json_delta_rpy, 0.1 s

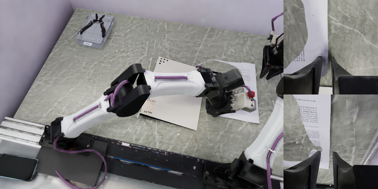R 426 -417 78, 5 1 -100, 0 -100 -1, 23. L 238 -244 22, 0 -58 -81, -100 0 0, 16. Camera -107 -7 717, 46 10 -88, 21 -98 0

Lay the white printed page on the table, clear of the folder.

{"left": {"position": {"x": -0.4, "y": 0.1, "z": -1.1}, "grip": 0.17}}
